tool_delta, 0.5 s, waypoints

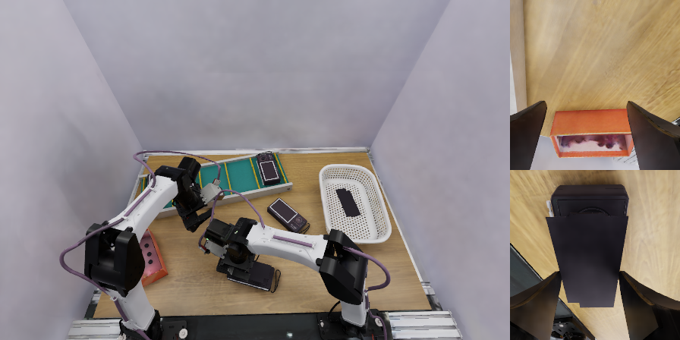R -34 808 233, -14 99 0, 27 4 96, 62. L -234 768 390, 14 99 7, 50 -2 -86, 86. Camera 887, 0 78 62, 100 1 0

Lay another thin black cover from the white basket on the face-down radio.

R504505494496502500487 L500500500500500500501
